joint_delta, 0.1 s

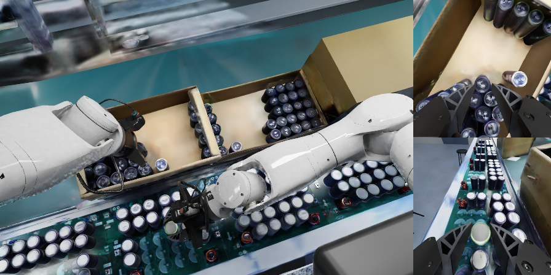R joints -30 -68 -17 -106 57 26 -4, 230 187 102, 0 74 -67, 100 0 0, 35. L joints 140 48 -112 -107 -87 26 -10, 444 218 193, 28 -18 -94, -85 -51 -16, 44. Camera 98 129 834, 44 -14 -89, -31 -95 0

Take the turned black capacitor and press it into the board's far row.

R494495494514494491504465 L504501499503500498503499
